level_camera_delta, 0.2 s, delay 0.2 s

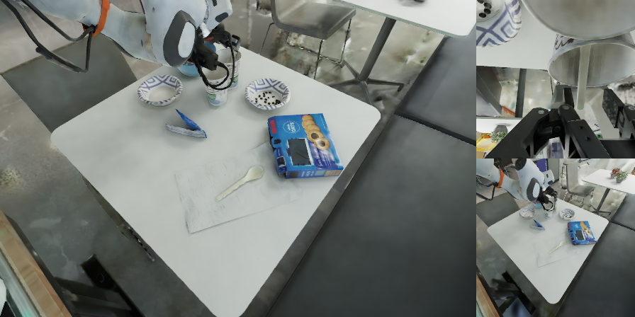R -27 415 725, 40 71 57, -82 0 58, 38. Camera 558, -1 82 57, 100 1 0

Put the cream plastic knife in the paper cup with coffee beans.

R489480486500500499506
